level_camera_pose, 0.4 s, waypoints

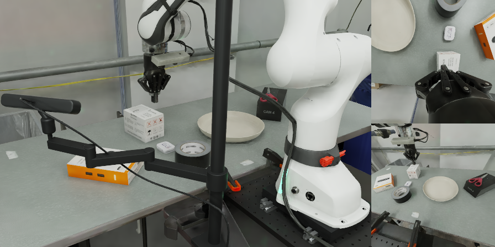R -111 460 1258, -2 100 -2, -76 -3 -65, 0. Camera 601, 0 41 91, 100 0 0
R472615565498600498424497435000

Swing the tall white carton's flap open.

R470619570497600496426495433000
